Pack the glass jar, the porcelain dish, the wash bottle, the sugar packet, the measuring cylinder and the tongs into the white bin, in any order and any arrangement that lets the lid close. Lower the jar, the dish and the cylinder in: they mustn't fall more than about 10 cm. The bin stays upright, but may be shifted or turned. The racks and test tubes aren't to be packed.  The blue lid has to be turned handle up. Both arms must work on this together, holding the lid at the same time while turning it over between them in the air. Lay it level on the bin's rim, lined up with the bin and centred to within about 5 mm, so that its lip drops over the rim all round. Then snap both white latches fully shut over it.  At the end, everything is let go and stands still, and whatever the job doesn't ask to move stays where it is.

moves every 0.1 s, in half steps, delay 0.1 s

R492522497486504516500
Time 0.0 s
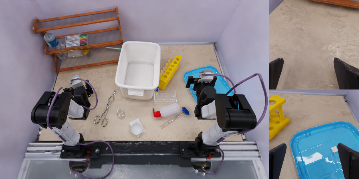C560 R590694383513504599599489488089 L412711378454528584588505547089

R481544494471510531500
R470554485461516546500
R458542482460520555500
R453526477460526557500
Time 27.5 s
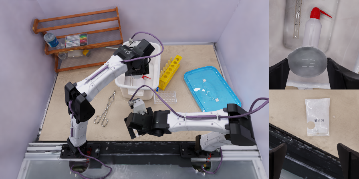C560 R503702312470585544589507546087 L504670376506582556600491504064

R516550514500498482500 L523472491501502488490
R517540512500500484500 L519474492501502490490
R517532510500500486500 L519474492501502490490
R517532506498500486500 L517476490501502490490
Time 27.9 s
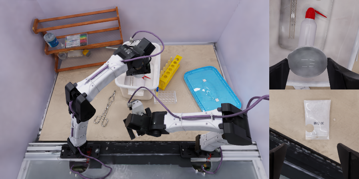C560 R503704313471585545589506546087 L505670376506582557599490504064

R519532506498500484500 L515474490501502490490
R517530506498500484500 L515474490501502490490
R517528504498498486500 L513476491501502492490
R514520502499498490500 L509484491501502494490
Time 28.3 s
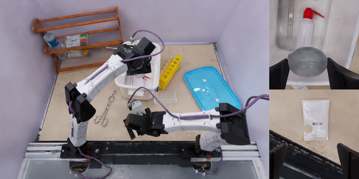C560 R504707313475586544589502546087 L507668376510582557599486503064

R510508501 L501492492
R504502500 L497496494
L494496497
L494496497
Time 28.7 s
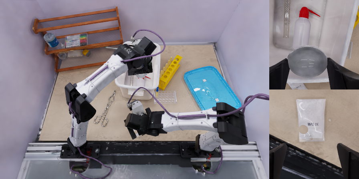C560 R505708314476586544588501547087 L508668375511582557599485502064

L494496497
L494496497
L494496497
L494496499
L496498500
hold
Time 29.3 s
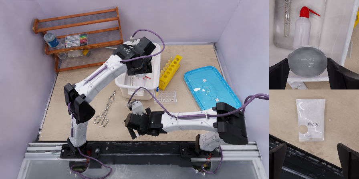C560 R505708314476587544588501547087 L508667375511581557599485502064

hold
L498504502
hold
hold
hold
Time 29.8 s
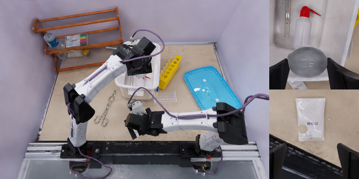C560 R505708314476587544588500547087 L507667374511582557599486502064

hold
R478518517502498504500 L495516533503512508490
R457536533503496510500 L493530565506526515490
R454554539503494508500 L496560597509540523490
R460558541503496508500 L505590620509548527490
R471546527503496508500 L514614629507554529490
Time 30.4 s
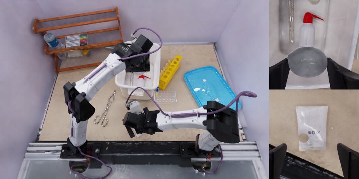C560 R502715318478587544588499547087 L504672383511581558599493491064

R478534517503496508500 L520620627509560529490
R483526512503496506500 L523614620511560525490
R487522513503498506500 L523602620514560519490
R493518511 L524598610511552513490
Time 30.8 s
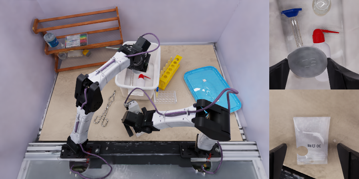C560 R500721320476587543588500548087 L504694400512584554593509464064

R497512506502498502500 L523598600511548509490
R498508504 L524588574506536503490
R500508502 L524576552502526500490
R500508502 L522556532502516498490
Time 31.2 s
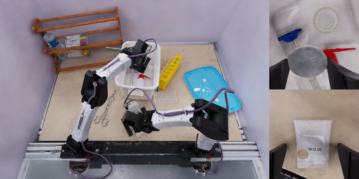C560 R500721321476587544588500548087 L503706408515584552587514452064

R500508502 L518544522500508498490
R500508502 L516528518502504496490
R500508502 L512524517
R502508500 L512524515
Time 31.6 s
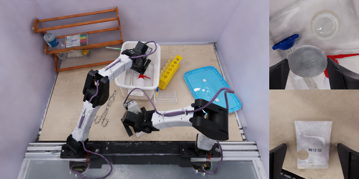C560 R500721321475586544587500549087 L504709409517584551586514450064

R504508500 L511524513
R504508498 L509524511
R506508495 L509524511
R506508495 L507522509
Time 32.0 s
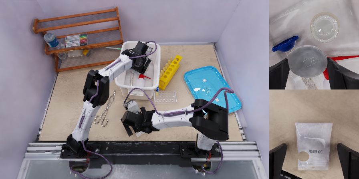C560 R499721321475586545587500549087 L505710410517584552586513450064

R506508495 L505514508
R506508495 L503500508
R506508495 L503492508
R506508495 L501492506
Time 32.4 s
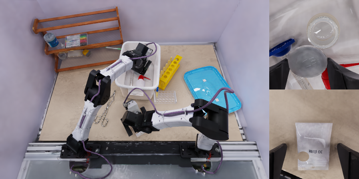C560 R499721321475586545587500549087 L506713411518584551585512449064

R506508495 L500494502
R506508495
R506508495498500498460 L500498500500500500514
R506506495496502498460 L500496500500500500512
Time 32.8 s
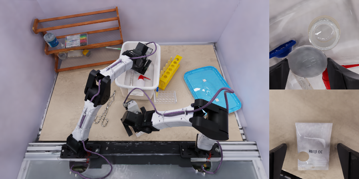C560 R499721322475585545587500549078 L506712411518584551585512449064

R506508495496502498460 L497478492500500500511
R507508491494502499460 L495458487
R507496491494502497460 L496436466498502500500
R509484489493502495460 L499412450496504500500
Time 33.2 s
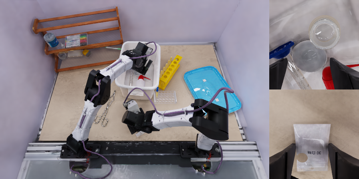C560 R499721322474585546587500549055 L505712411518584551585512449075

R521450486493500491460 L510370426499512492500
R530416483493498487490 L523330413504518481500
R531374485495486487490 L511306398507522475500
R521338492499474490490 L487310385507522475500
